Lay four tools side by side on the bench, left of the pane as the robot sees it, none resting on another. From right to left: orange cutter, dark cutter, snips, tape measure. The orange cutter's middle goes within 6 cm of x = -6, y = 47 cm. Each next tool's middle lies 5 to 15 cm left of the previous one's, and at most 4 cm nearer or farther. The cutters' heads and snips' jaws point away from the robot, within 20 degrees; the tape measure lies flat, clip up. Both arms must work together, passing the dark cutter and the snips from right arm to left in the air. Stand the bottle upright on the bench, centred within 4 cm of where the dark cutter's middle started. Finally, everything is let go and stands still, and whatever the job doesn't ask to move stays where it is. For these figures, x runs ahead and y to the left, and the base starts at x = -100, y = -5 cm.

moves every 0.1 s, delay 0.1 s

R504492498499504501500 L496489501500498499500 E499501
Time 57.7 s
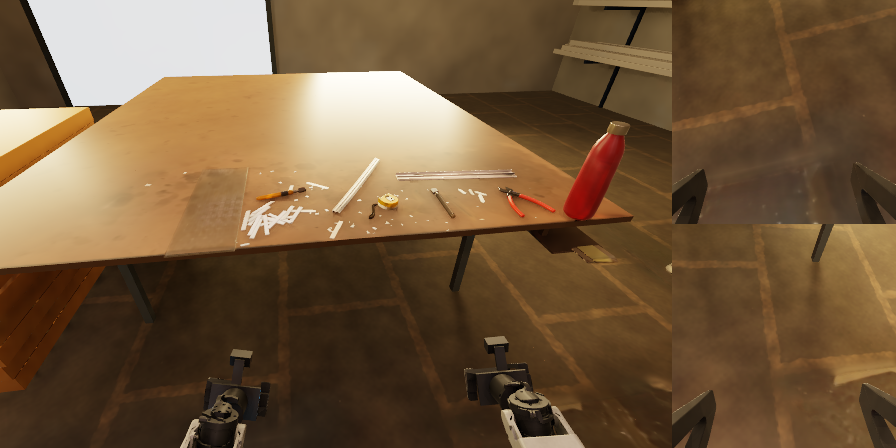C534 R591685367509560579599485501089e581656215 L445692361493565576599514497089e450656211 E500533

R508482496499508502500 L488481501499496498500
R510476496499510503500 L487474502500496498495
R504475497499509504500 L486473503500496499500
R505477497498509504494 L489474504499496499495
R506476498498508503494 L489473504499497498500
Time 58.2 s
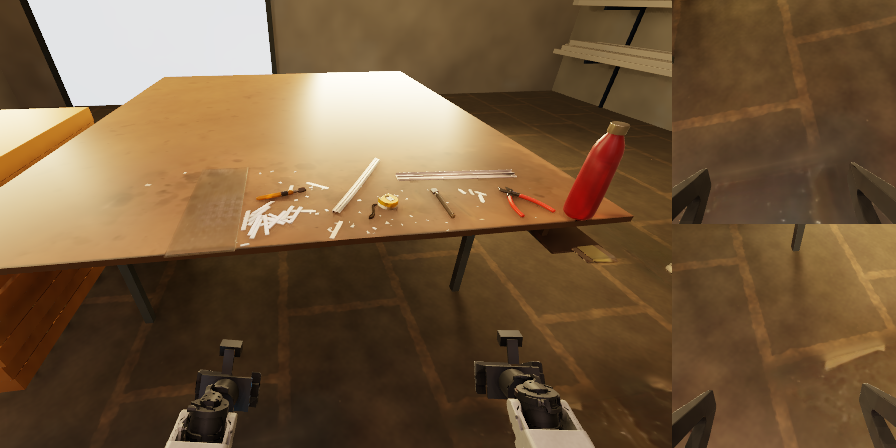C534 R596678364518564575598488487087e575656216 L441682361491565575599513501084e450656212 E500533

R508474498499507502494 L488472504499497498500
R507474497499507503500 L488472503
R507475496499507503500 L490473503498499499495
R506473496498506503500e604491501 L489471502497500499500e405480511
R506470496497504502495e625494503 L488467502497500500500e382476516
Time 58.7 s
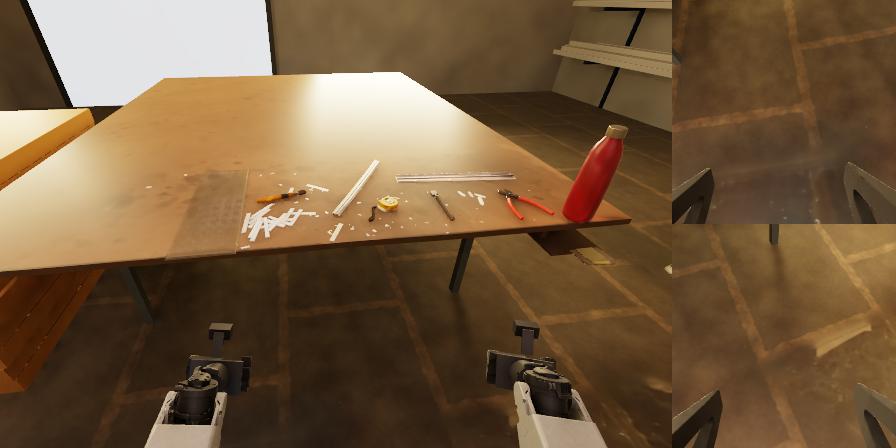C534 R599671362524567570596493473081e569657220 L437672364491566575599510503079e447656216 E500533

R510469494496504501495e632495507 L483465501495501502500e366470521
R523463488493506500500e626488510 L482459498493502502500e362455526
R520458485492506501500e614479513 L481449497492503502500e361439531
R513453484491504501500e603475515 L481443497491504503494e362427537
R512454483491503501500e580469511 L480441495489505504494e372415536
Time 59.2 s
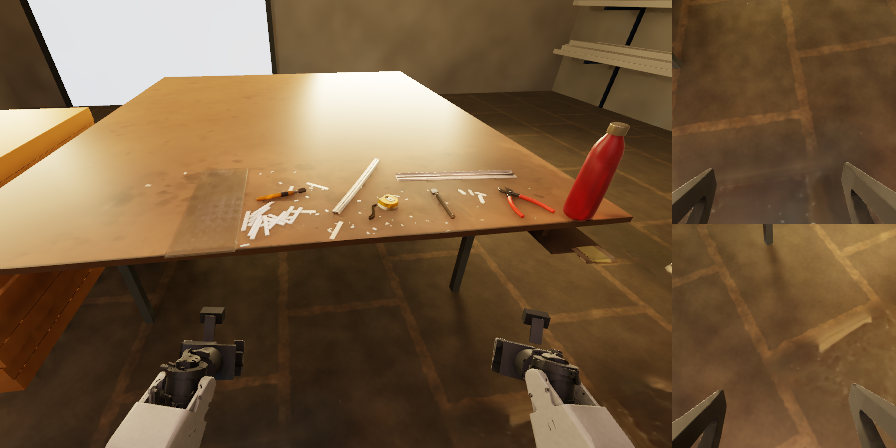C534 R601663362525569568595497468076e590654221 L435663366493566575600508503077e424649220 E500533

R514456483491503501494e562462505 L481440493487506504494e381402535
R514457485494501500494e543458500 L481438492486507505500e390392535
R509467493496500499500e520462499 L480450493488505505500e404394529
R505474495497500499500 L480454492487506506500e415395528
R500475494496500501500 L481458492487507506500e426399526
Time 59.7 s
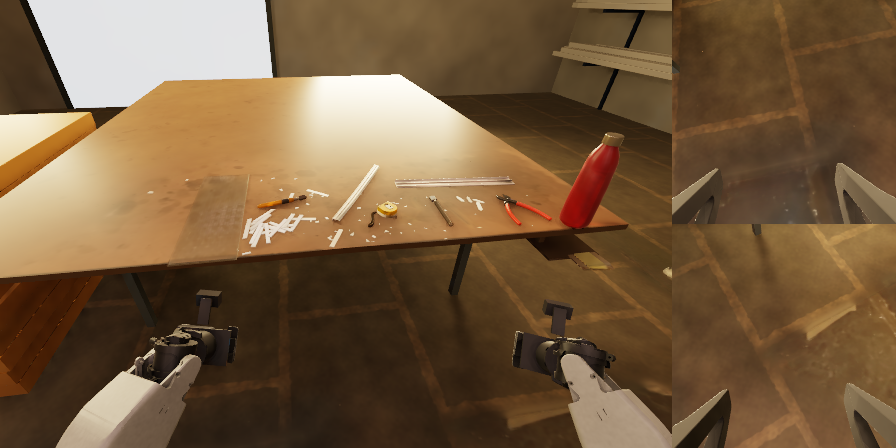C535 R602656353527574562593496464070e604650218 L431655363497570571600509495070e396637225 E500533

R500473493498498501495 L484458492487508506495e436403526
R501480495496499500495 L484468495490506505495e450413520
R503478495496499500500 L485467497491506505500e460420519
R502474494496498500500 L490464498492507505500e470428518
R502471492496497500500 L494458501493507504500
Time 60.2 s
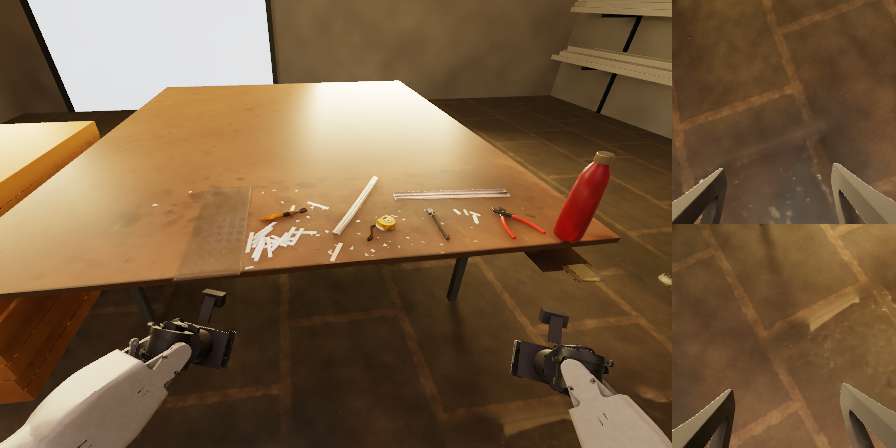C533 R604656356522578559594498467065e611644222 L434651362501580560598511483065e382613235 E500533

R502470492496497500500 L500458502494508503500
R501469492495496500500 L505459502494508503500e481428524
R499469491495495500494 L508462499493509504494e483426526
R499469491495495499494 L509461499492510504494e484421530
R499469492496495499494 L514461499491513504494e486415536
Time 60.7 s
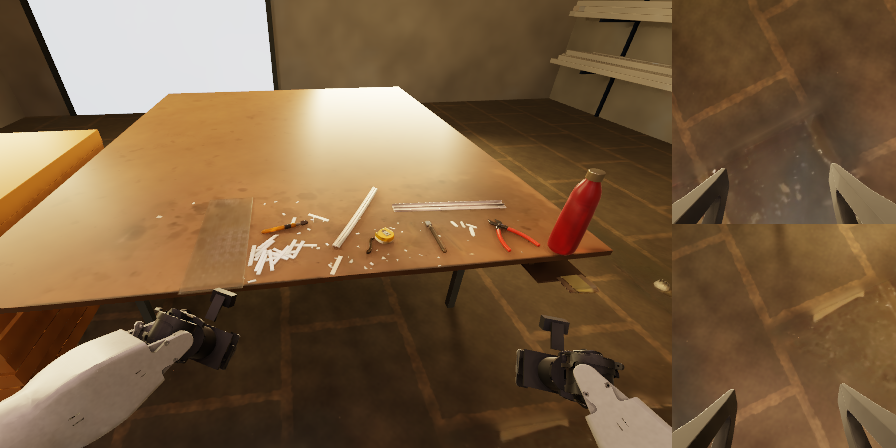C534 R606663353516582555596499473060e622643220 L440655363505586551594513468061e376603246 E500533

R496470492496494499500 L517463497489515504500e488408542
R496470491496493499500 L521466494487517505500e488402550
R496470491496492500500 L525469492485520506500e492394557
R496469493497491500495e546452508 L529473490483523507495e496389565
R496472494497490499495e547454511 L532475487481525508495e501380573
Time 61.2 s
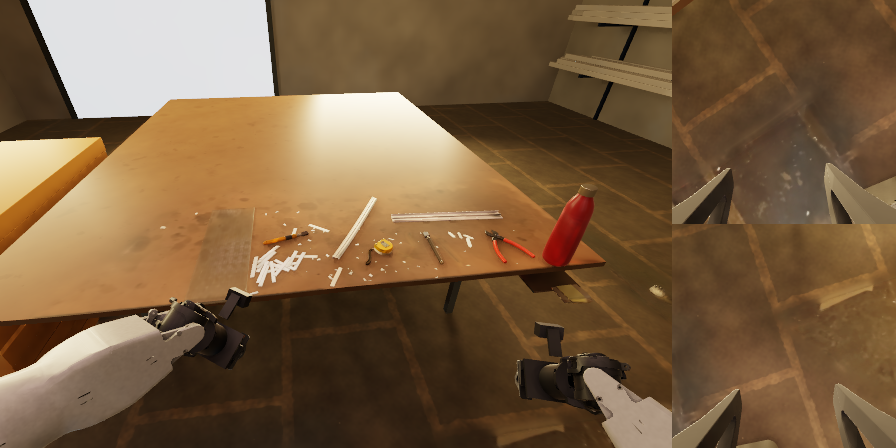C534 R601663346508586550599500485055e633634219 L445654360509589545590512458055e372592252 E500533

R494472493497489499500e543456513 L534475483478528509495e507371578
R493470493498488499500e536451510 L535471482479530508500e510370576
R498478498500493498500 L527470484478528510500e512370572
R503487500500498498500 L521472485480525511500e512379566
R498485498499496500500e517456506 L519476485482526510500e514386563
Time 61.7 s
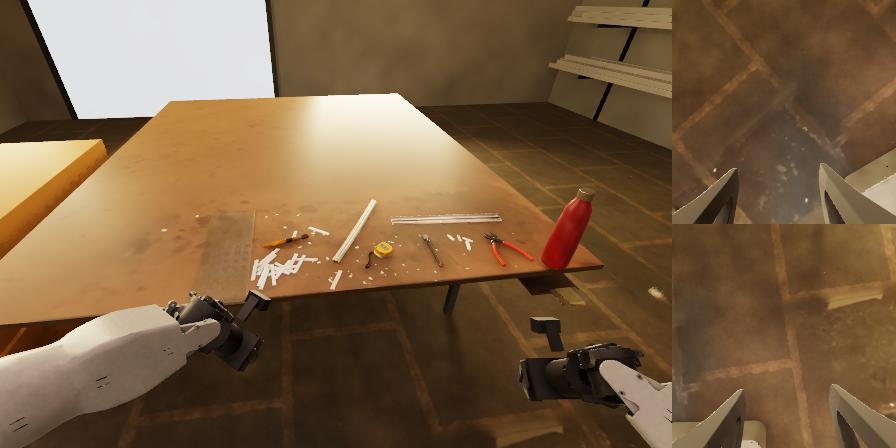C534 R595660341501588548600498501052e647622221 L451657355514592537584509447050e370587257 E500533

R494491496499496501500e519451507 L511483486480523512500e516395559
R497486496499494499500e519444508 L511488485482524510500e519401556
R509479504501498497500 L505490489483521512500e520410551
R503479504501497499500 L503494493486520511500e522421548
R500487501e508455507 L499499495486516511500e523433543
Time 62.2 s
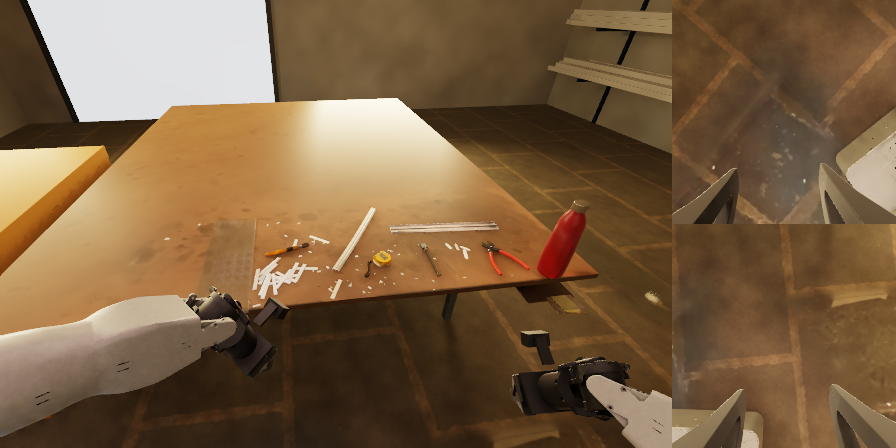C535 R597669343498589546600499507052e654617226 L461663355517595525575504434050e376580271 E500533

R497492497e511459509 L498501498489512510500e519451534
R499486499499497499494 L500498502492510508500e518463528
R506479507502497498494 L504492506495508506500e516473520
R499484502500496500500e505461507 L508486506497505504500
R496488496499495500500e505458507 L508488500496504503500
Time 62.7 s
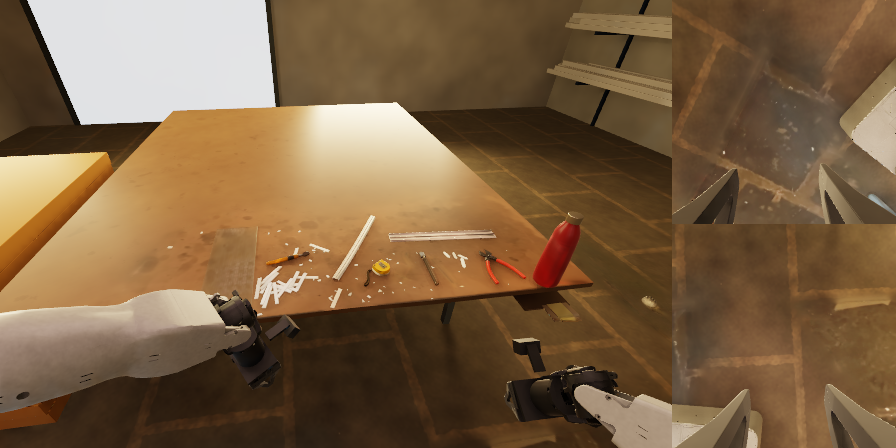C534 R593670342495589545599500512045e657606229 L461666353511599512563502422050e382566280 E500533

R499485498499495500500 L507492496496504503500
R504479506502497499500 L506493497496503503500
R502485504e504480505 L505494497497501502500e505492504
R500494500e504488503 L501496500
R500496500
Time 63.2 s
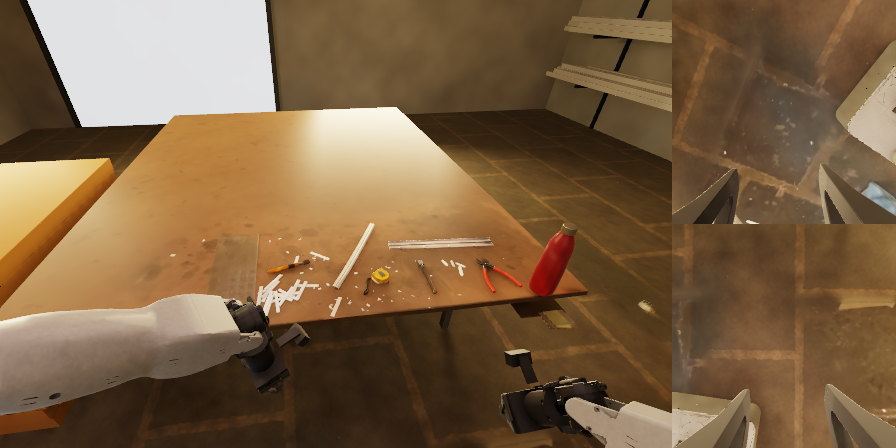C534 R591679338493590543599500517045e656607227 L464674351511599507557499418050e385572283 E500533

R501494502
R501497500
R501497500
R501497500
R500498500
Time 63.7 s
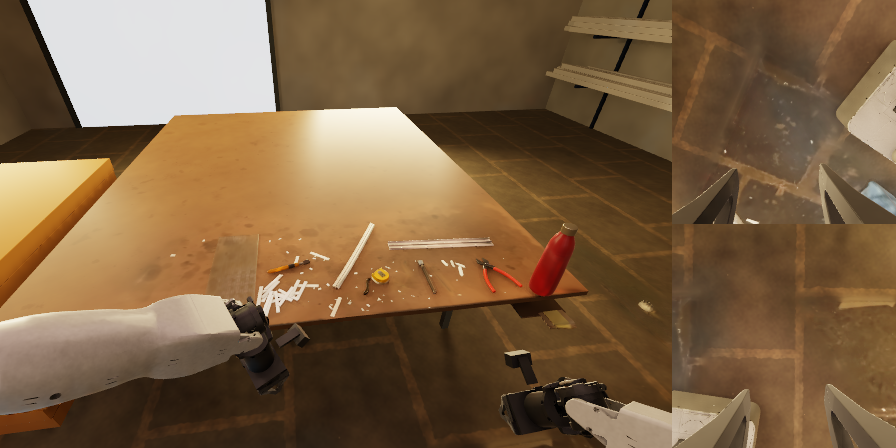C534 R592679338493590543599500517045e656606228 L464675351511599507557500418050e385572283 E500534

hold
hold
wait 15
L500498500500500500500 E500620
E500620
E500576
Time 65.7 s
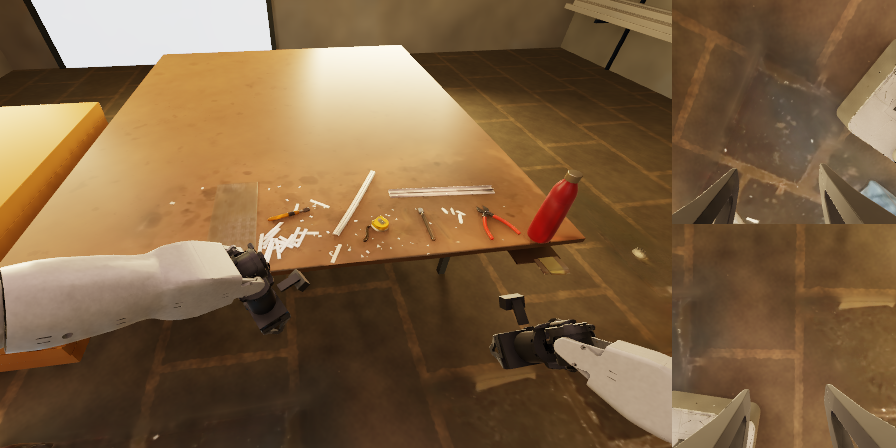C543 R588678340492590543598500518045e653605231 L459674352510599507558500419050e381572284 E500544

E500515
hold
B505502499
B510503498
B515504498
B518505498
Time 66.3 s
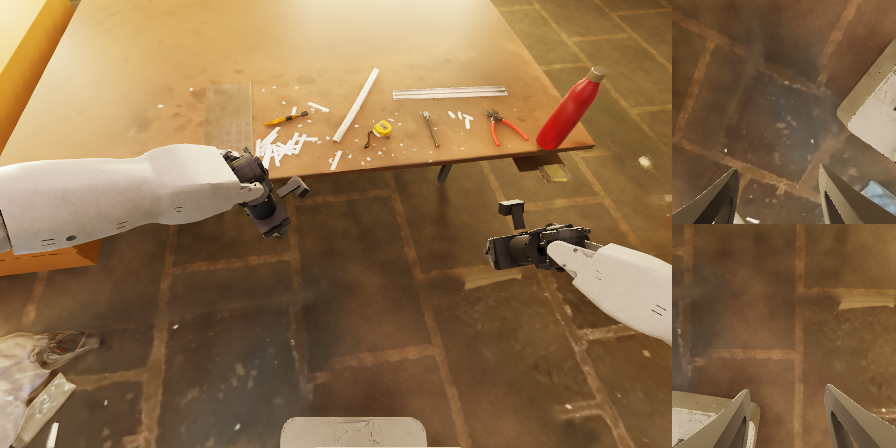C558 R596673337493590543599500517045e661600227 L468669351510599507557500418050e389566283 E500558

B519506498
B519506498
B519506498
B519506498
B519506498
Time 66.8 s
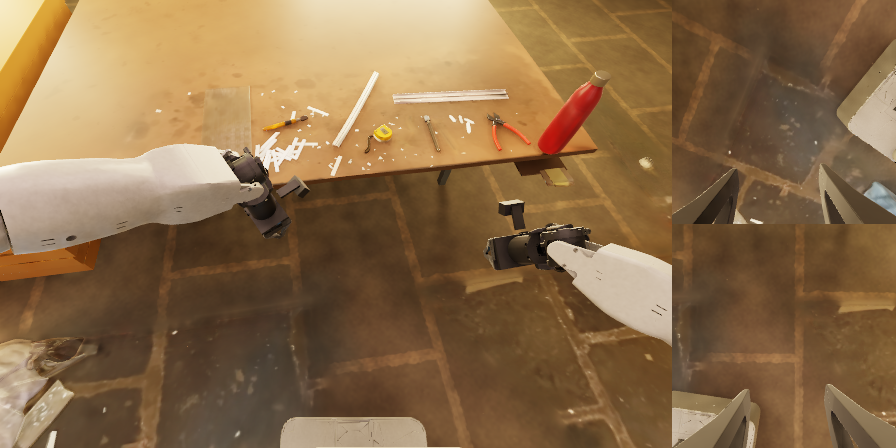C559 R589677339492590543598500518045e655604230 L461673351510599507558500419050e383570282 E500558

B519506498
B519506498
B519506498
B519506498
B519506498
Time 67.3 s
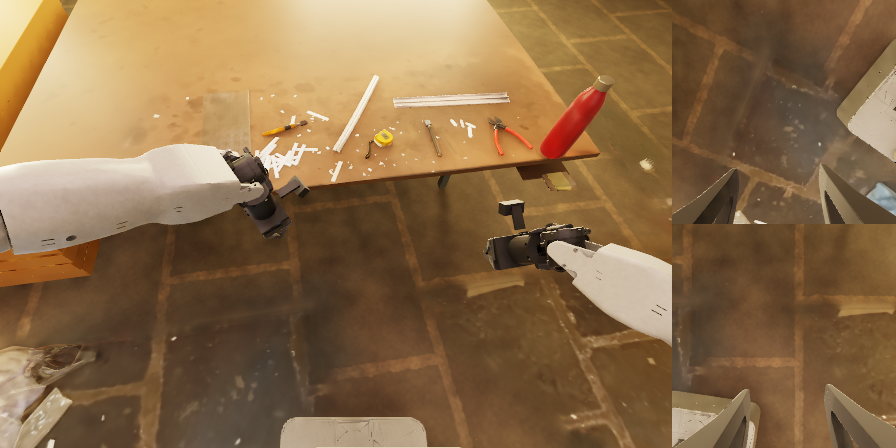C559 R591677338492590543598500518045e656604229 L463673350510599507558500419050e385571282 E500558

B519506498
B519506498
B519506498
B519506498
B519507498
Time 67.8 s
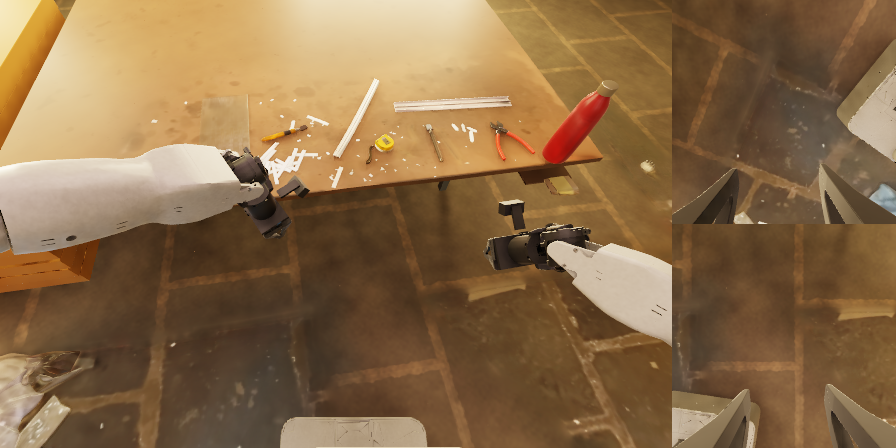C558 R585671342492590543598500518045e651598233 L457667354510599507558500419050e379564285 E500558

B519507498
B520507498
B520506498
B520506498
B519506498
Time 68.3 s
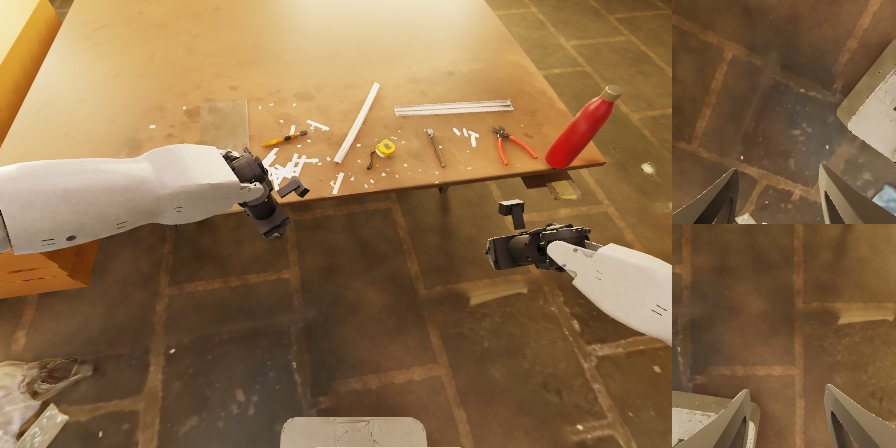C558 R595672340492590543598500518045e661599230 L467668352510599507558500419050e389566283 E500558

B519506498
B519506498
B519506498
B519506498
B519506497
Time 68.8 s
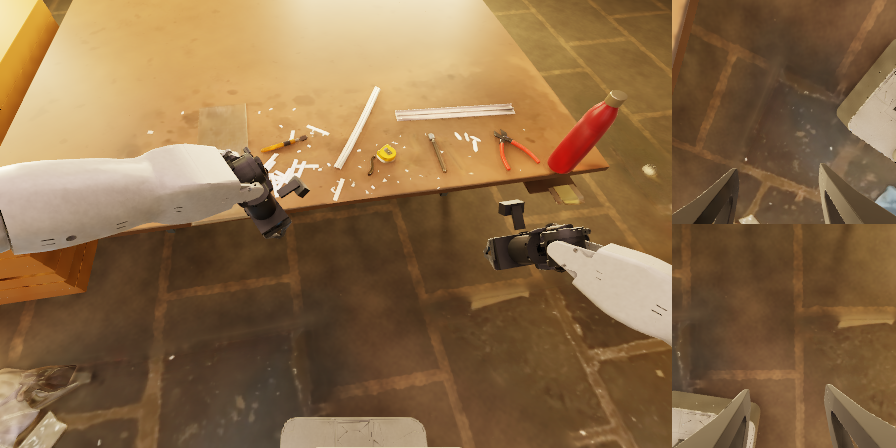C559 R591672337492590543598500518045e657599228 L463668349510599507558500419050e385565280 E500558

B519506497
B519506498
B519506498
B519507498
B519507498
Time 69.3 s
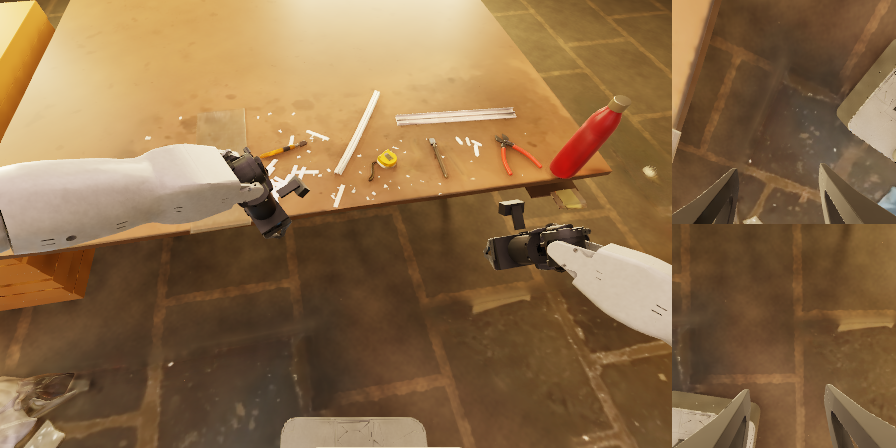C559 R593676337493590543599500516045e657603227 L465672352510599507557500418050e386569284 E500558

B519507498
B519506498
B519506498
B519506498
B519506498
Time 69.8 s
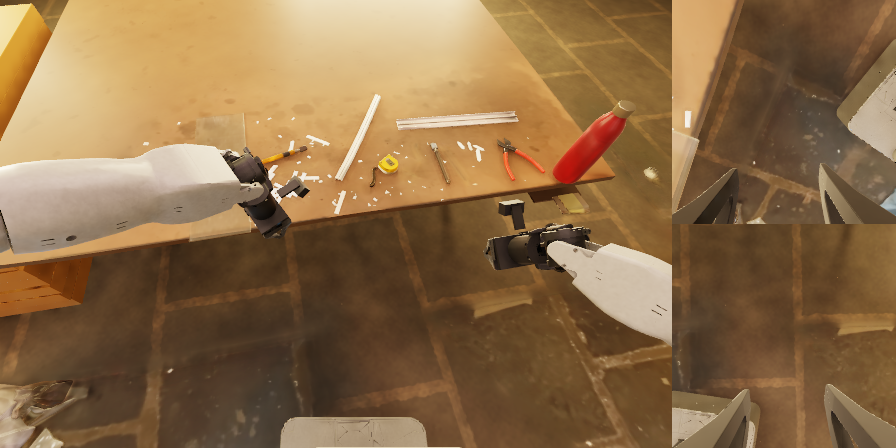C558 R591672341493590543599500517045e656599231 L463668354510599507557500418050e384565287 E500558

B519506498
B520506498
B520506498
B520506498
B519506498
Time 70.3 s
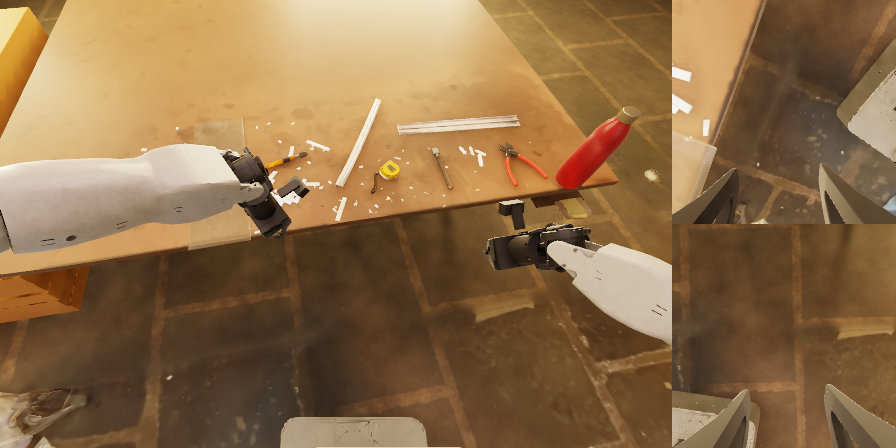C559 R588674341492590543598500518045e654601232 L460670352510599507559500419050e382567283 E500558

B519506498
B519506498
B519507498
B519507498
B519507498
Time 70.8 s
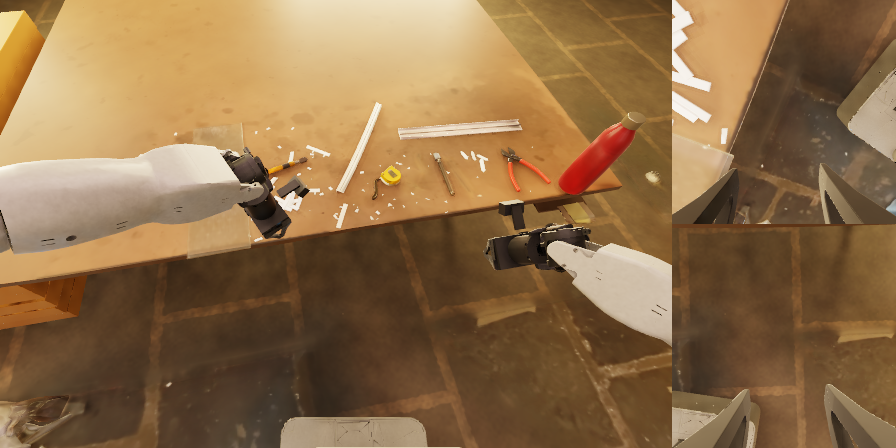C558 R593673340492590543598500518045e660600231 L465669351510599507559500419050e387566282 E500558

B519506498
B519506498
B519506498
B519506498
B519506498
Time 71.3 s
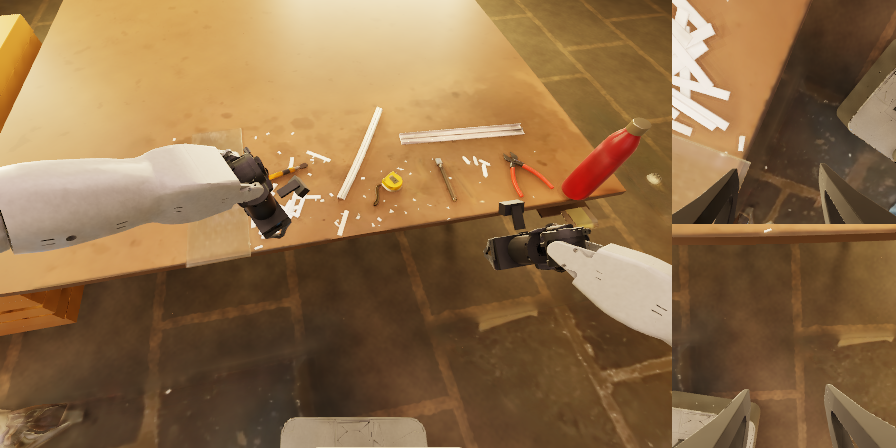C558 R592671341493590543599500517045e656598231 L464667354510599507557500418050e385565286 E500558

B519506497
B519506497
B519506498
B519506498
B519506498
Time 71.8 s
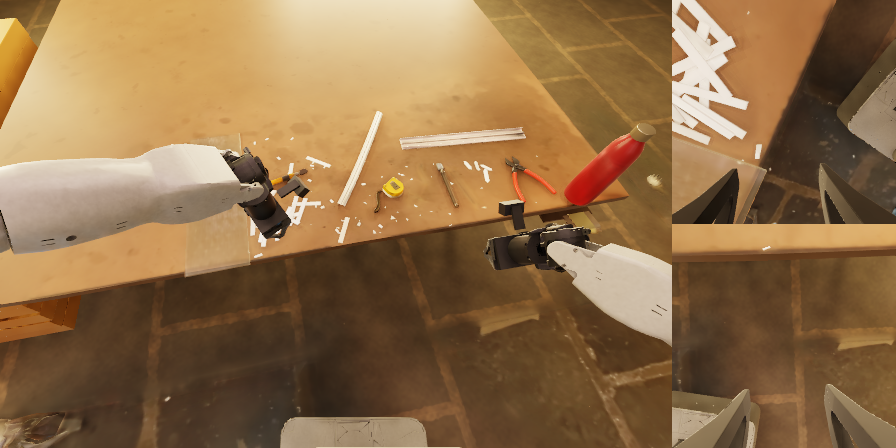C558 R589675342493590543599500517045e654601232 L461670354510599507558500418050e382568286 E500558

B519507498
B519507498
B519507498
B519506498
B519506498
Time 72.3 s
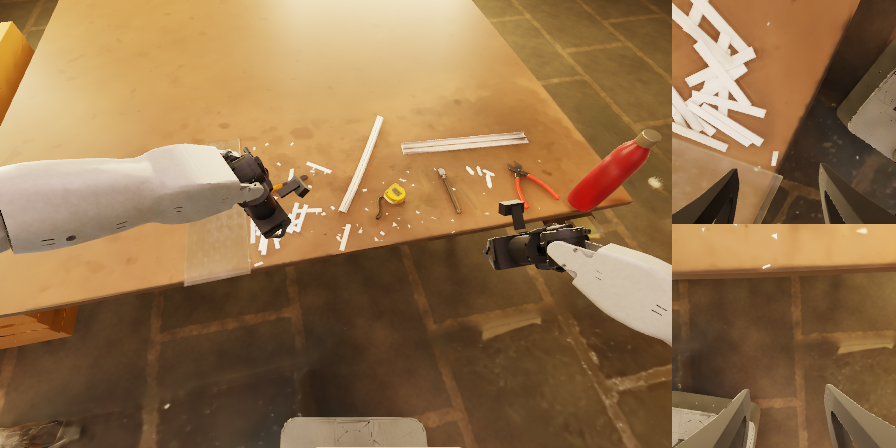C559 R591676338492590543598500518045e657603229 L463672350510599507558500419050e385569281 E500558

B519506498
B519506498
B519506498
B519506498
B519506498
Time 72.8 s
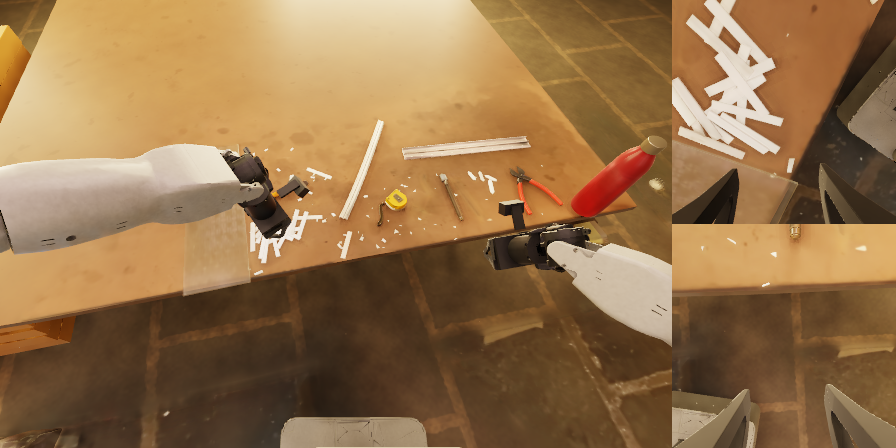C559 R593673338493590543599500517045e658600228 L465669351510599507558500418050e386566283 E500558

B519506498
B519507498
B520507498
B520507498
B520506498
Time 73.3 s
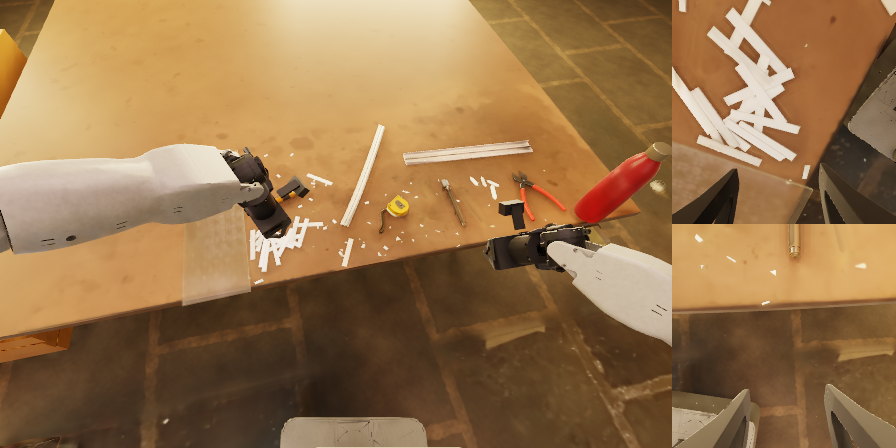C559 R593675338492590543598500518045e658602229 L465671350510599507558500419050e387569282 E500558

B519506498
B519506498
B519506498
B519506498
R500498500 B519506498
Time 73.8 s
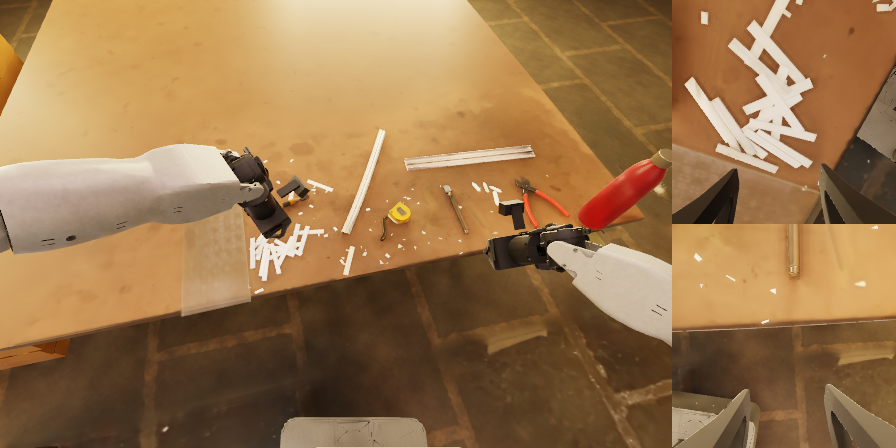C559 R594675338493590543599500517045e658602228 L466671352510599507557500418050e387568284 E500558

B519506498
B519506498
B519507498
B519507497
B519507497
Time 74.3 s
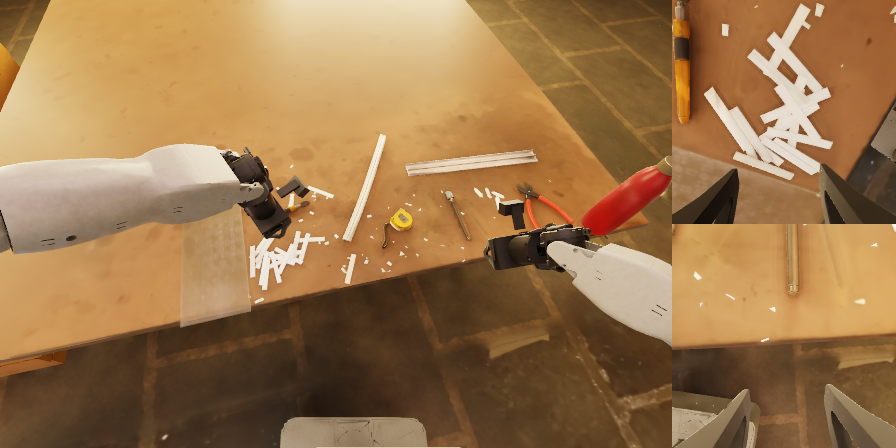C558 R594674341492590543598500519045e661601233 L465670351510599507559500419050e388567282 E500558

B519506498
B519506498
B519506498
B519506498
B519506498
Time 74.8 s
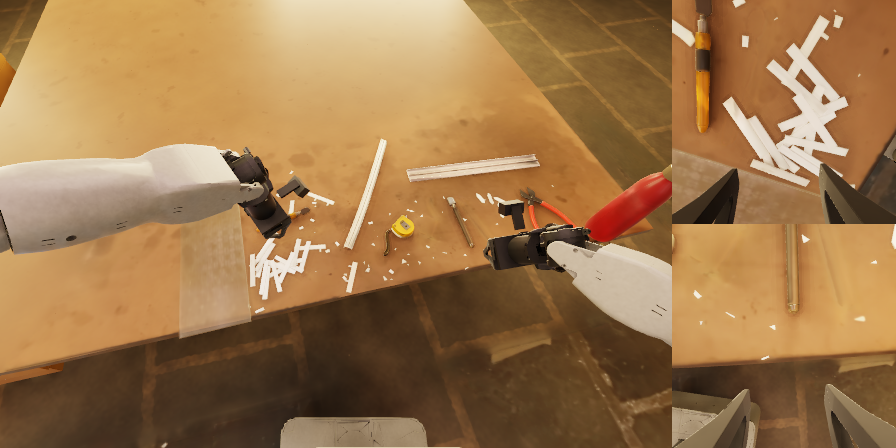C559 R598674337493590543599500517045e662601227 L469670350510599507558500418050e391567282 E500558

B519506498
B519506498
B519507498
B519507498
B519507498
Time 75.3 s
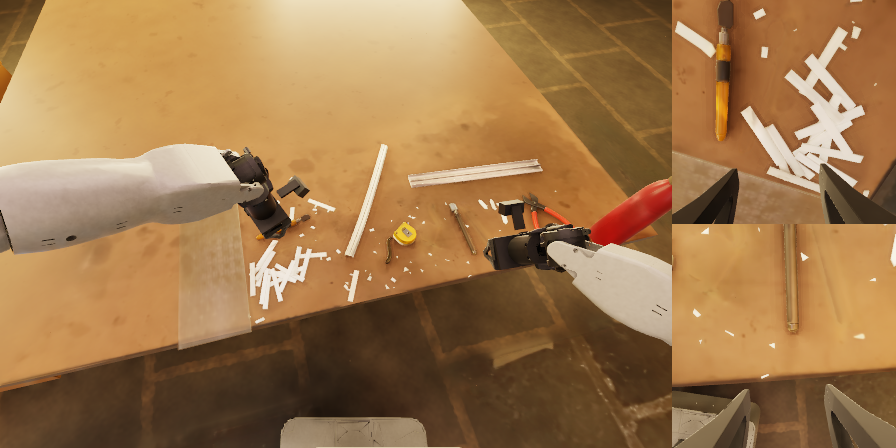C558 R591674338493590543599500517045e655601228 L462670351510599507557500418050e384567283 E500558

B519506498
B519506498
B519506498
B519506498
B519506498
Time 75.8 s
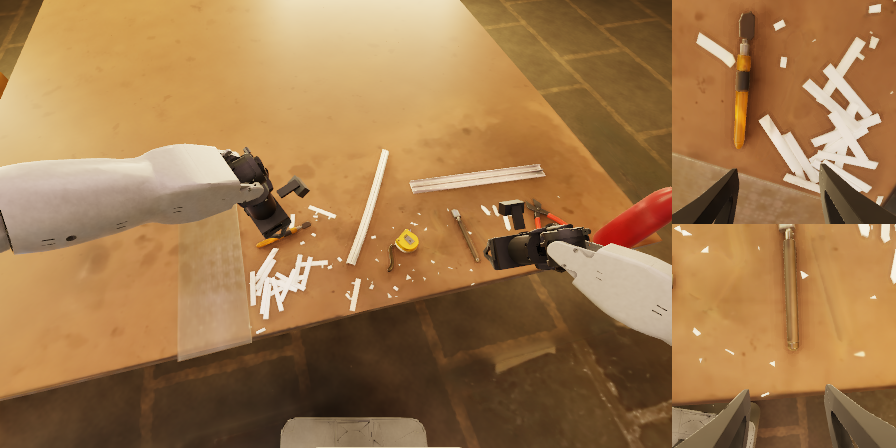C559 R595673338492590543598500518045e660600229 L467669350510599507558500419050e389566282 E500558

B519506498
B519506498
B514505498
B509504499
B505503499
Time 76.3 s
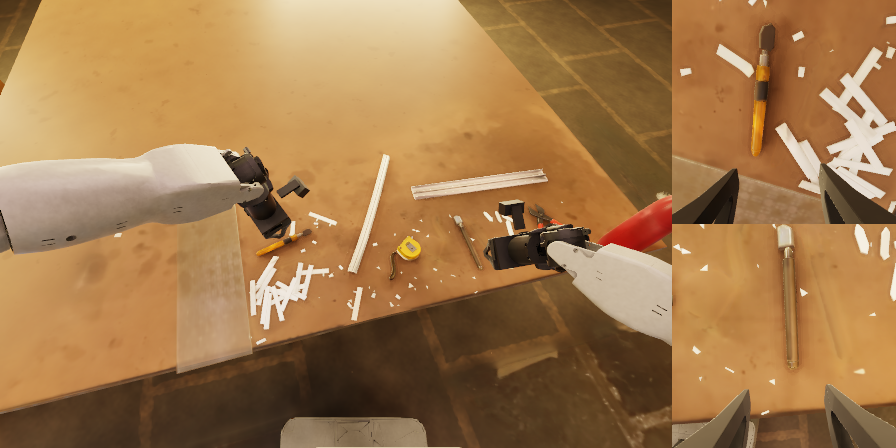C558 R592673344492590543598500519045e659599235 L463669354510599507559500419050e386566284 E500558

hold
hold
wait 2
R500510507 L499512503503502495493
R499521513 L497524506507505489493
R501527517500499500494 L494533504507505487493e491527479
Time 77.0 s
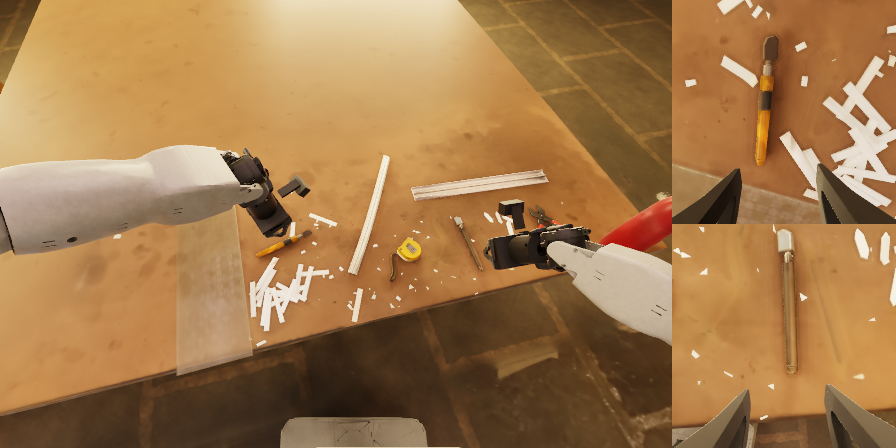C559 R594676339493590543599499517045e656602229 L466672353516598511555500416045e385570283 E500558

R494529515499498501494e488509517 L490537500506504489500e492532476
R495527516499499500493e489507518 L494540500506505487495e496534477
R498521522 L497541501507506486500
R499517523 L498540499504503491500
R496518515 L499531500e509529491
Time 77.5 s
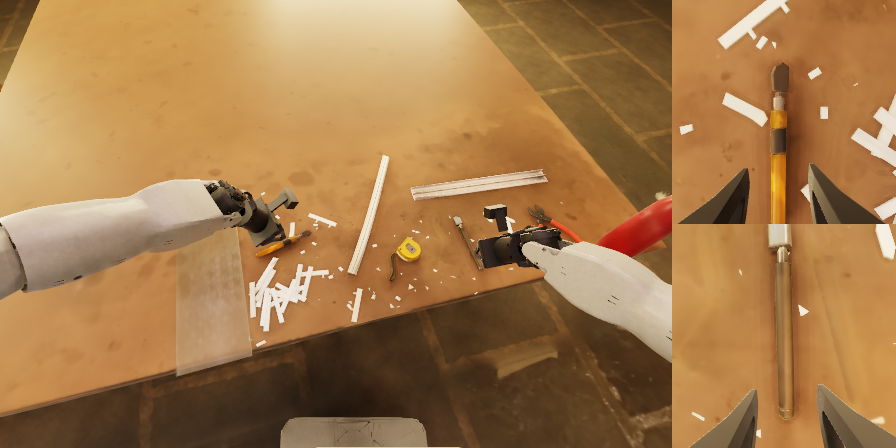C559 R593690347493590542598499519036e651607235 L464687357538590521547501412037e383582275 E500558

R495518508 L505521501e510529492
R496510505e497498509 L506513500e507524491
R497508504e499496509 L505517493
R499504509 L502516495
R500502511 L502513498
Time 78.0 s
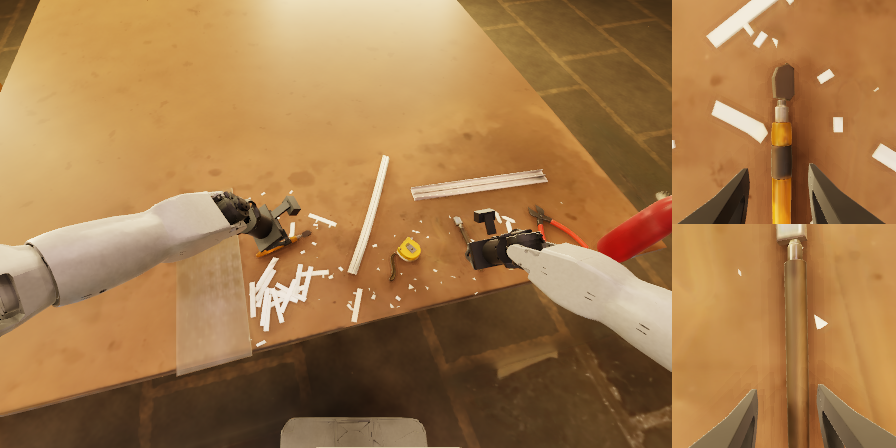C559 R591698349492591541598500519036e647610239 L466695359539589521547501412037e387592272 E500558

R501505507 L503508501e506514495
R496506504 L504507500e506515493
R496507503 L504511496
R497506503e498497507 L502514493
R498504503e500495507 L502509497
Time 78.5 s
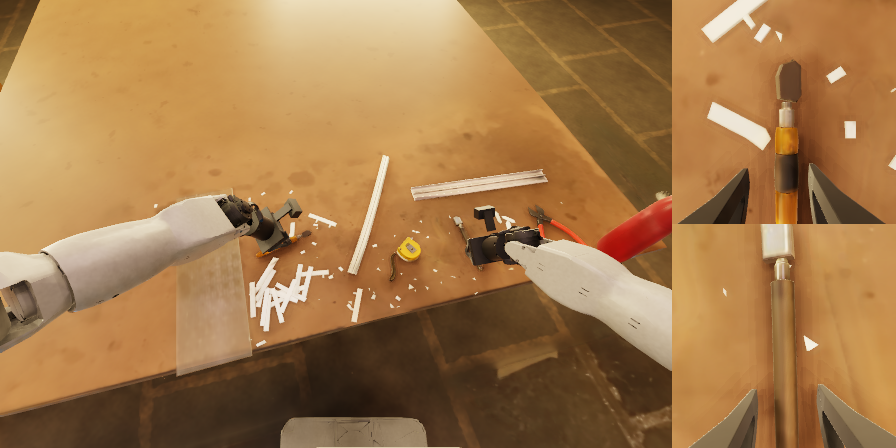C559 R592701352493590542598499519036e645611241 L466699360539590522547501412037e389596271 E500558

R499499504 L502503499
R500499503
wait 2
R498501499
R498501499
R498500499
